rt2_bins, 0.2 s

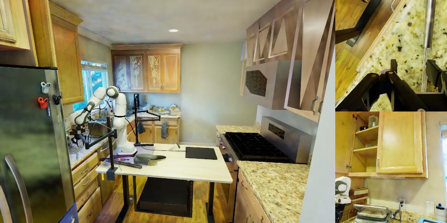R 378 143 100, -12 0 -99, 83 55 -10, 42. Camera -694 1546 772, 12 -97 -20, -99 -12 0

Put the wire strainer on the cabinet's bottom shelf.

0 130 138 124 124 127 130 127
